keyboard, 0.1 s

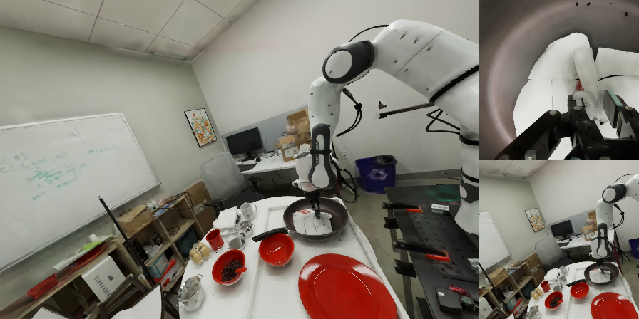R 221 576 705, -2 100 1, -28 0 -96, 27. Camera 625, -8 21 97, 94 35 0

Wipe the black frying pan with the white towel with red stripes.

> d4 w10 x27
